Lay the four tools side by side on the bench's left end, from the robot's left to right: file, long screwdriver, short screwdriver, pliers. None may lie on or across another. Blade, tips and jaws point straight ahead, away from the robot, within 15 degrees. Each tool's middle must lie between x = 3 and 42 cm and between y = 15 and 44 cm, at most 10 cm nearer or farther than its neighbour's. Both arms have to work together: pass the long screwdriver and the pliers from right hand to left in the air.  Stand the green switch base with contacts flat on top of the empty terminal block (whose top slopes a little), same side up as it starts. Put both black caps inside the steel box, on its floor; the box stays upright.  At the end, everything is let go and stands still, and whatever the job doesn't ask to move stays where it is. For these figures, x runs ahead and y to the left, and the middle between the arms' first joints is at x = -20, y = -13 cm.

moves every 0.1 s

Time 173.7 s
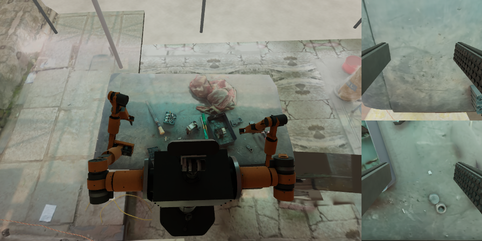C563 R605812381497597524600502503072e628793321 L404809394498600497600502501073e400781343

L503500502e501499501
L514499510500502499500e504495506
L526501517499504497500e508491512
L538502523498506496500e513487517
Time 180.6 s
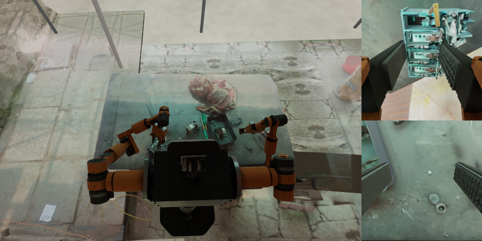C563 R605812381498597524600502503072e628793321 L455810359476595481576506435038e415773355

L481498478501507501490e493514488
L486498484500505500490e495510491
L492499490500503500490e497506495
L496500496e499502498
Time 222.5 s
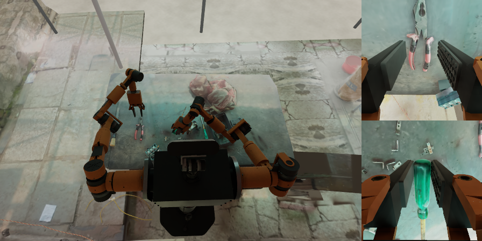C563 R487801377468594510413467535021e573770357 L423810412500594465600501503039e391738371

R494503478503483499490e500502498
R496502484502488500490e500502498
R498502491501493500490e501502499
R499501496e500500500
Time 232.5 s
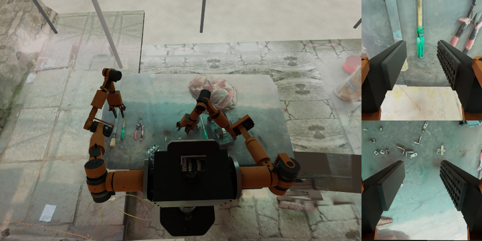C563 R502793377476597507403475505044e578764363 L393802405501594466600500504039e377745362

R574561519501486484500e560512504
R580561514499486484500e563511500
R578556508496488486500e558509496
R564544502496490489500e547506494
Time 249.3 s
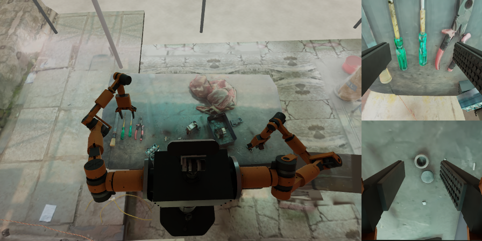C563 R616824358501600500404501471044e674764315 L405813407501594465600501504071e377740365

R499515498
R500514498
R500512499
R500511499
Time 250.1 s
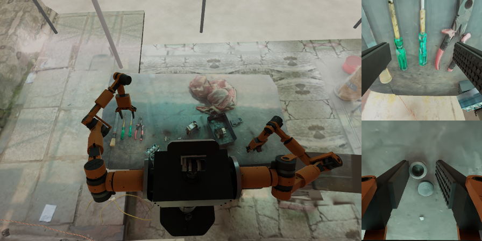C563 R615832357500600499404500471033e675764313 L405813407501594465600501504071e377740365

R500500500500500500468
R500500500500500500480
R500500501501500500480
R500500501500500500480
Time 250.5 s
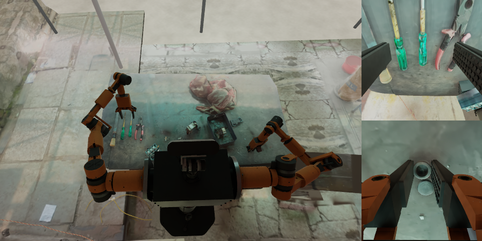C563 R615832357500600500404500471021e675764313 L405813407501594465600501504071e377740365

R500488500
R500476500
R500463501
R500455501
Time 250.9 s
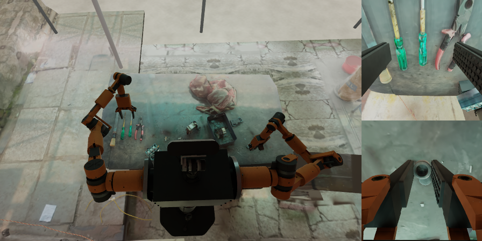C563 R615823357500600499404500471021e675762317 L405813407501594465600501504071e377740365

R500462502
R500472501
R500486500
R500496501
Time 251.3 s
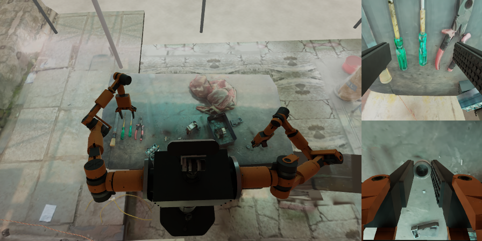C563 R616810357501600500404500472021e674760322 L405813407501594465600501504071e377740365

hold
hold
R493501503e497502504
R475504512500501502490e485508521
R453507522499501504490e470513539
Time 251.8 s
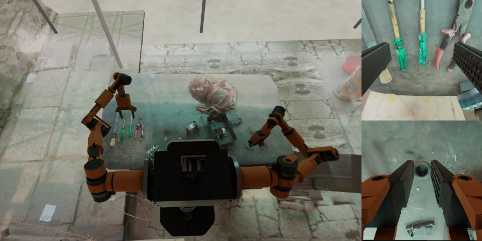C563 R609812360499600499404499473021e669761329 L405813407501594465600501504071e377740365

R436507527499500504490e456513555
R427505528e445509563
R426502526500498499490e439502563
R433499521501498497490e440496556
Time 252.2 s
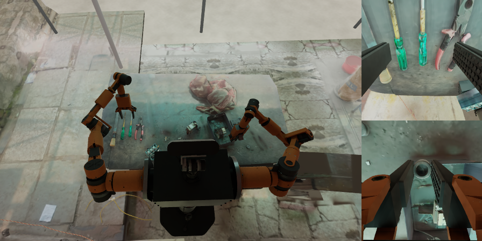C563 R579814370498600498404497473021e648765351 L405813407501594465600501504071e377740365

R447497515502498497490e450493542
R468497509502498498490e469494524
R488499504e488497509
R498500501
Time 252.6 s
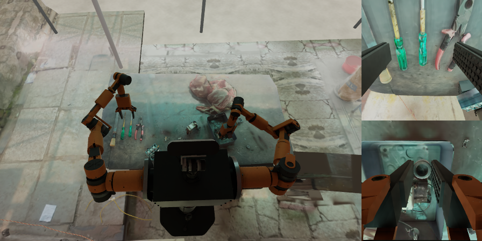C563 R567813372500600500405500470021e635763360 L405813407501594465600501504071e377740365

hold
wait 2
R500506500
R500512500
R501514501e495518487
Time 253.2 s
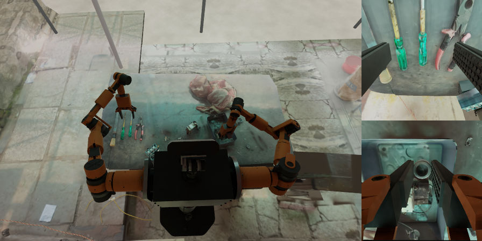C563 R567815373500600500404500471021e635763360 L405813407501594465600501504071e377740365

R501514500e493522485
R501515498
R501515499
R501514500
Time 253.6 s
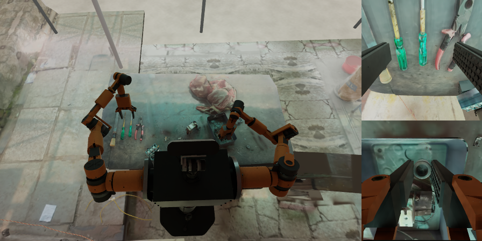C563 R568822373500600500404500471021e635770354 L405813407501594465600501504071e377740365

R500514500e495515487
R500514500e494517486
R502515499
R501515500
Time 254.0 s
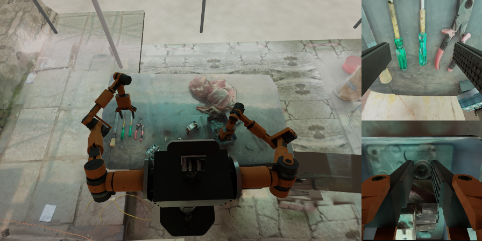C563 R569827373500600500404500471021e634775350 L405813407501594465600501504071e377740365

R501509500
R500505499
R500504500e496507494
R500503500500500500514e496506495
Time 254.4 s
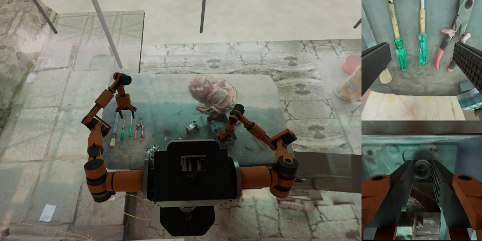C563 R569830374500600501404501471021e634777348 L405813407501594465600501504071e377740365

R500501499500500500512
R500500500500500500511
hold
hold
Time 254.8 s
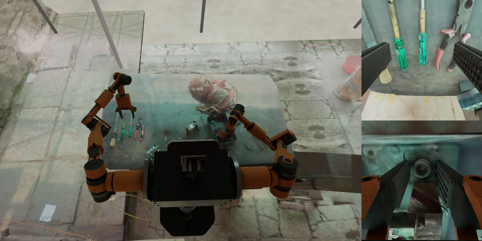C563 R569830374500600501404501471030e634777348 L405813407501594465600501504071e377740365

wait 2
R500489500
R500479500
R500466501
R500457500
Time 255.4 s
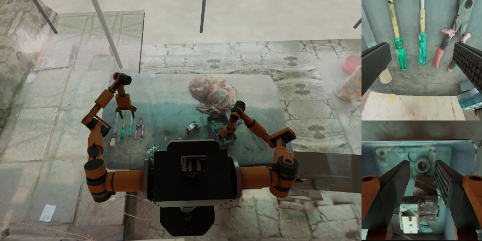C563 R569823373501600500404501472030e633775351 L405813407501594465600501504071e377740365

R499455501500500500520e481491518
R499455501500500500520e477492518
R499465500500500500514
R499475500
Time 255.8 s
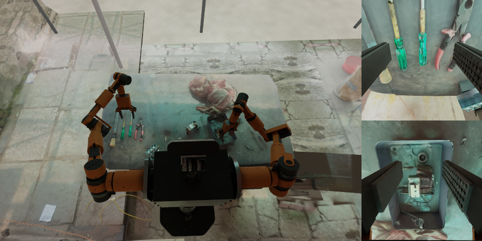C563 R569804373501600500404501472049e625770358 L405813407501594465600501504071e377740365

R499488500
R499497501
hold
hold
R506503500500502501500e508501496
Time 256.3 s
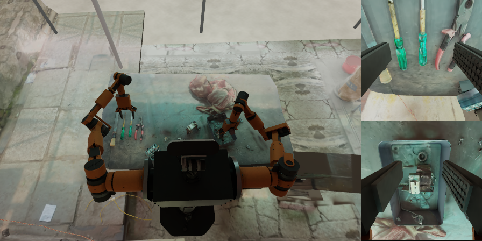C563 R569802373500600500404500472049e626769358 L405813407501594465600501504071e377740365

R520512499500508501500e527504485
R540522496499515501500e548505471
R555528492499520501500e565503457
R566529487499523500500e572498446
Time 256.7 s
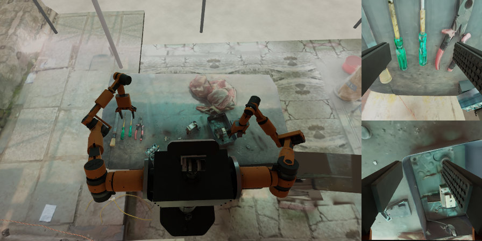C563 R586811372498600500400498495049e645770347 L405813407501594465600501504071e377740365

R569526482500522499500e569492440
R564521479500520499500e560487440
R552515480500516498500e546485450
R533508486500510498500e527488469
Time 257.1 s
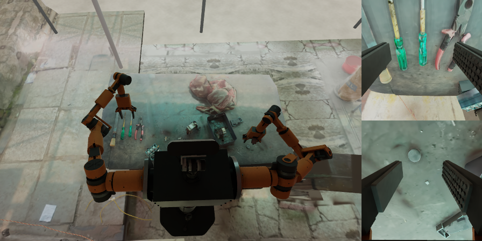C563 R609818366500600500402500520049e667766327 L405813407501594465600501504071e377740365

R513503494500504499500e510495487
R503501499
hold
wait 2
R499506499500500500493
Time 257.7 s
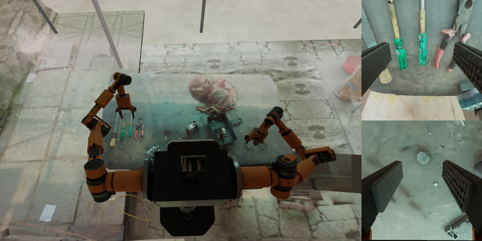C563 R612819364501600500403501523048e670765324 L405813407501594465600501504071e377740365

R499512498500500500493
R499514498500500500495
R500514498
R500514499
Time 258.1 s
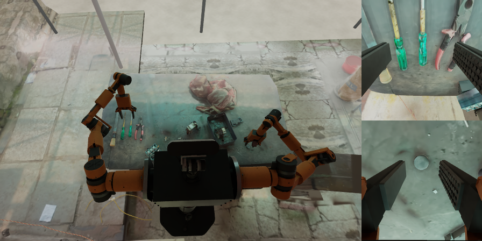C563 R612824364501600500403501523041e670766322 L405813407501594465600501504071e377740365

R499514499
R499514499
R500513499
R500509499e497507493
